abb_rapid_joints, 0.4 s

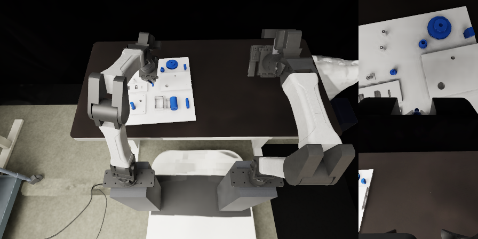R joints 0 71 72 -41 -1 0, 335 -250 237, 77 1 -64, 0 -100 -1, 73. L joints -10 107 85 -41 0 -2, 411 173 89, 44 -8 -89, -14 -99 2, 10. Camera -192 38 848, 47 1 -88, 0 -100 -2
T_ROB_R: MoveAbsJ [-0.1,71.0,72.0,-41.2,-0.7,0.2], vmax, fine, tool0;
T_ROB_R: g_MoveTo 72.5;
T_ROB_L: MoveAbsJ [-10.3,107.3,84.7,-40.8,0.0,-2.4], vmax, fine, tool0;
T_ROB_L: g_MoveTo 9.7;

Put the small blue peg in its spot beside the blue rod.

T_ROB_L: MoveAbsJ [-5.0,97.4,73.8,-39.1,-0.2,-1.2], vmax, fine, tool0;
T_ROB_L: g_MoveTo 0.0;
